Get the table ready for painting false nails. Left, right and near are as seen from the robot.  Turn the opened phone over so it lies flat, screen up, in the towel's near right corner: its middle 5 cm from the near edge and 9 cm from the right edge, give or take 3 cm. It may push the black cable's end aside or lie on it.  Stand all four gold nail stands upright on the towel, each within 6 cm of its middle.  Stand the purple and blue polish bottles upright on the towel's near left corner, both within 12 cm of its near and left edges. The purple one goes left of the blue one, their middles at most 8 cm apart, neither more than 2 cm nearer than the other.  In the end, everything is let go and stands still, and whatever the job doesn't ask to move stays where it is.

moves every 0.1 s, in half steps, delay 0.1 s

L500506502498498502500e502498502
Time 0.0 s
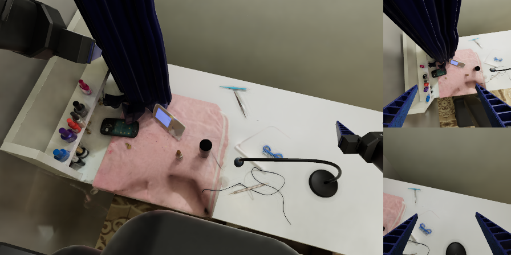C569 R593636308497558581600502502104e597637207 L456578316518584551593502463104e394549262

L505524503497492505500e510496508
L508550507494486509500e520492516
L511574506491482514500e529490522
L509594504490476519500e539488530
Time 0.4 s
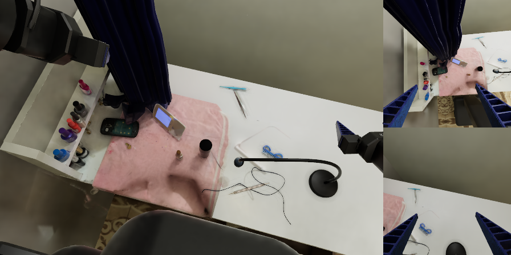C569 R593636308497558581600502502104e597637207 L458585317511586550595505471104e396548264

L506610499489474523500e547490537
L500620492489474525500e552494540
L494626483491474524500e554500544
L488626474493478524500e554506544
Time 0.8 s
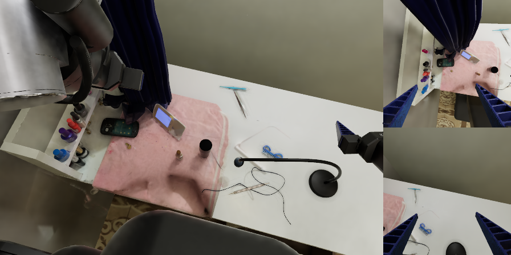C569 R593636308497558581600502502104e597637207 L459607316488589544598518490104e406546271

L485620466492482522500e552510544
L482610463494484520500e550514541
L479596461494486518500e545518537
L480578463495490515500e537518531
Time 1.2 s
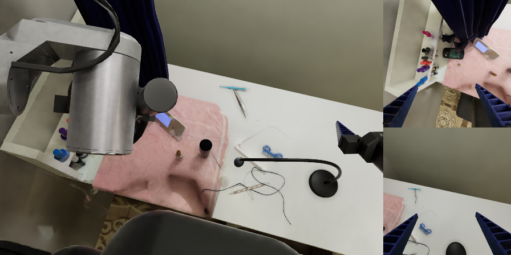C569 R593636308497558581600502502104e597637207 L456630310470588538595532503104e416548279

L484556471496494511500e527514523
L488534480497498507500e515508511
L494514491e505504505
L498504498
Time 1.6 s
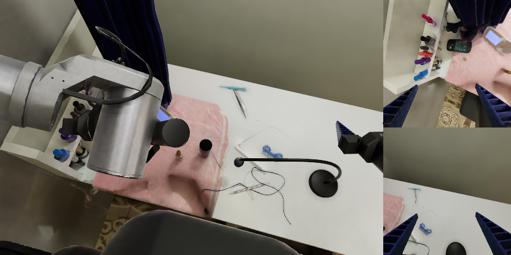C569 R593636308497558581600502502104e597637207 L453639305463586534592538506104e421550283

hold
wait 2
L503512505501496496500e499506504
L510544520502486489500e500524518
L514586536504474481500e499548535
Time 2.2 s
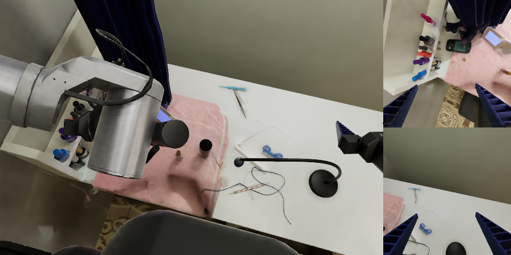C569 R593636308497558581600502502104e597637207 L454642306464587534593536508104e421552285

L509626543503466475500e495570544
L498654539500462473500e489584545
L486668530501458475500e486594542
L474666512499460478500e485596534
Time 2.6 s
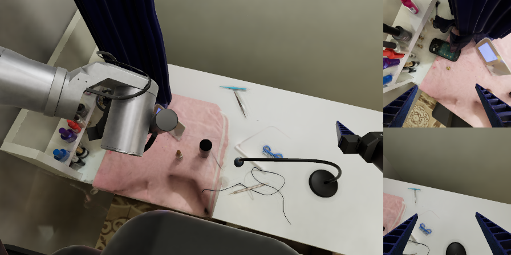C569 R593636308497558581600502502104e597637207 L456667315473591530593517533104e420566292

L468652495496468482500e480588523
L470620486495476487500e484572514
L478576484496486493500e489544506
L488530492500494498500e496518501
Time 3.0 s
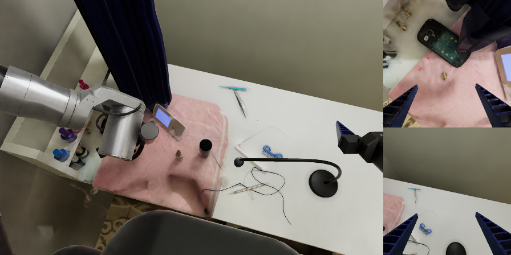C569 R593636308497558581600502502104e597637207 L451694315479595524586506551104e417581297

L497508497
hold
hold
hold
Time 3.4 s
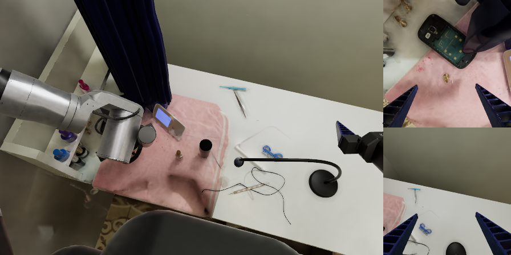C569 R593636308497558581600502502104e597637207 L451697315479595524585505553104e417583297

hold
L500500500498500500460
L500500500498500500460
L500500502500500500460
L502500500500500500460
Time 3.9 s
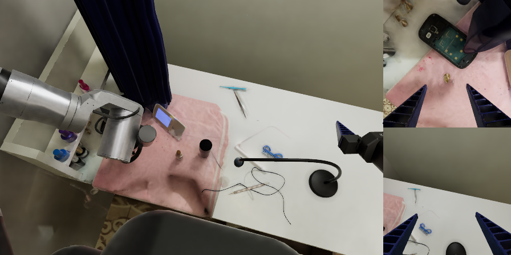C569 R593636308497558581600502502104e597637207 L450697315479595524585506553066e417583297

L502500500500500500465
L500500500500500500481
L500500500500500500494
hold
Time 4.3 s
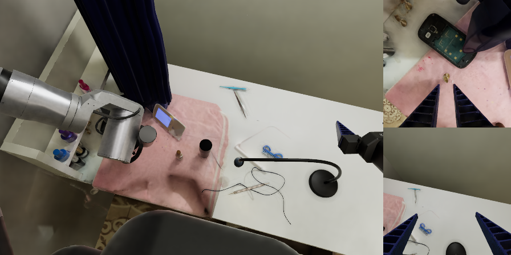C569 R593636308497558581600502502104e597637207 L451697315479595524585506553025e417584297

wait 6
L497514505503500497500e496510501
L490540510507500496500e492528502
L484548503507498496500e492536502
L489530496e496520501
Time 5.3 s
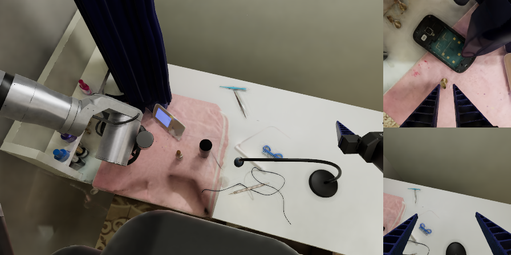C569 R593636308497558581600502502104e597637207 L450702317481594528585501553025e416586297

L497508497
hold
hold
hold
L500500500500502500476
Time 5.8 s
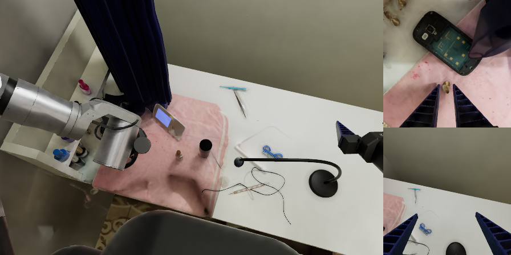C569 R593636308497558581600502502104e597637207 L449703316481594528585501553025e416588297

L500500500500500500476
L500500500500500500488
L500500500500500500491
L500500500500500500491
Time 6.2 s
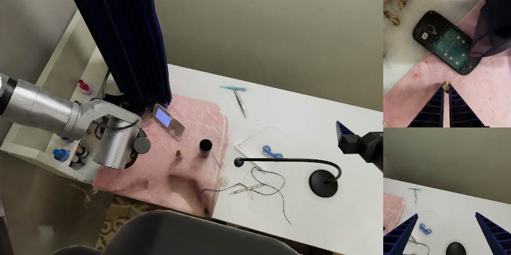C569 R593636308497558581600502502104e597637207 L449703316481594528585501553010e416587298

L500500500500500500491
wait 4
L511492504502514502491e506490501
L537474509507550503491e521468502
L564452503511586504491e533440501
L571442487513602505491e538424494
L557446471512594508491e535426490
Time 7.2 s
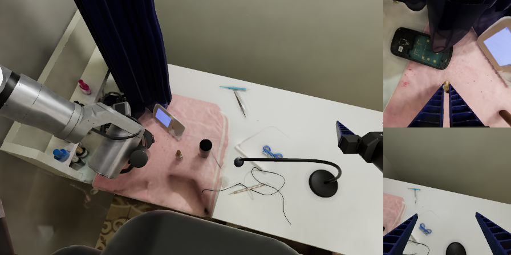C569 R593636308497558581600502502104e597637207 L459697317495592540599501512010e420581298

L531464471506562509491e523450491
L509486484501526504491e509478494
L501498496
hold
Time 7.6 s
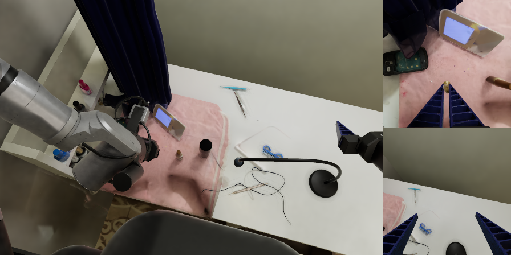C569 R593636308497558581600502502104e597637207 L465691314507590543597505475010e424572296

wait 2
L500502500e500502502
L505506503498504502491e500506502
L510512508497512505491e497514505
L519518510497516503491e495522505
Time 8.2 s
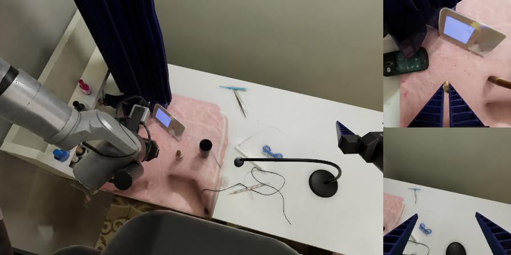C569 R593636308497558581600502502104e597637207 L465692314507590542596506472010e424573296

L521522514497518503491e491528506
L524524517495522503491e489532506
L527524521494522501491e489532504
L526524525494522501491e489534504
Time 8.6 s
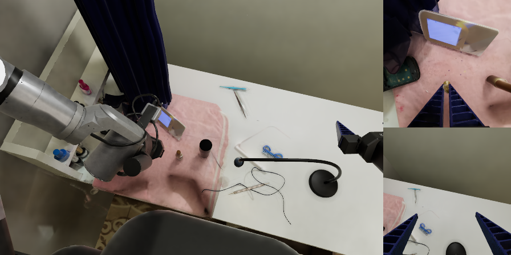C569 R593636308497558581600502502104e597637207 L469696317511592538590507457010e423578298

L524524526496524501491e487536505
L522520526498522498491e486534503
L520520524498520498491e488532501
L518516525498516498491e490530500
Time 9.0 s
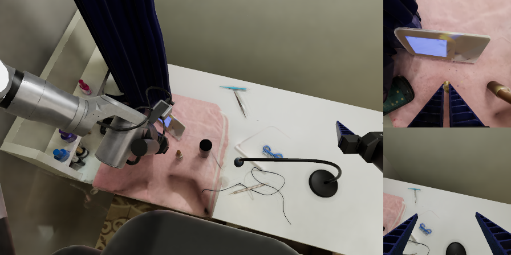C569 R593636308497558581600502502104e597637207 L474701321516593533581507441010e420584298

L513514522500512498491e490526500
L510510516500510498491e492518500
L504506509500506500491e496510499
L503500505e498504500
